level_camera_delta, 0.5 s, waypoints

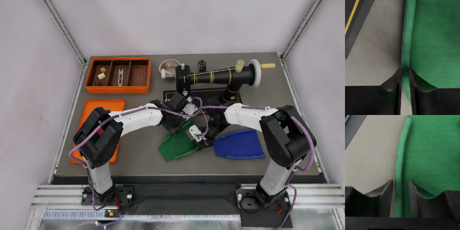R 75 829 305, -66 65 -38, -51 -2 86, 26. L -22 831 384, 28 93 23, 63 0 -77, 11. Camera 858, -3 87 49, 100 4 0

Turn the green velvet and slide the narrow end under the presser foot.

R502504498499500499490 L500500500500500500489
